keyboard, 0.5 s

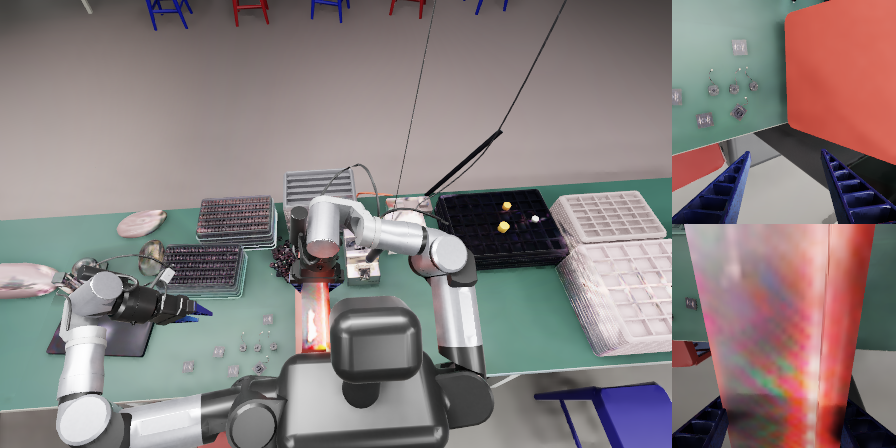R -73 894 391, -15 99 -1, 99 15 6, 72. L -386 954 340, 57 80 17, 81 -58 6, 61. Camera 1315, -1 83 56, 100 2 0

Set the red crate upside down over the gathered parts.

R> a3 j1 x40 L> a3 r8 j1
